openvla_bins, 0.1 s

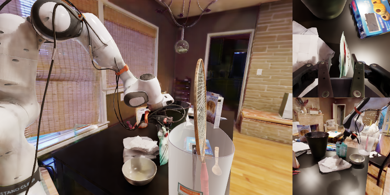R 98 177 820, 26 79 55, 86 6 -50, 44. Camera 531, 2 -98 -20

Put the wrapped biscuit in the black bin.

128 128 128 128 128 128 13
